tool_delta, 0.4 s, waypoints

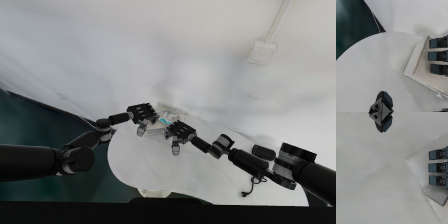R 59 894 468, 13 94 -30, -2 -30 -95, 114, tips -112 -40 144, -161 -173 131, -137 -196 130, -109 -214 123. L -149 845 569, -40 90 -15, 14 22 96, 114, tips -111 42 144, -159 171 124, -135 195 128, -108 214 120. Base. Camera 955, 1 77 64, 100 -2 0

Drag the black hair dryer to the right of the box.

R511509487501499499483t500494498i515517506m514516506r512516505 L503498500500500500499t500500500i499501500m501499501r501499500 B500500500
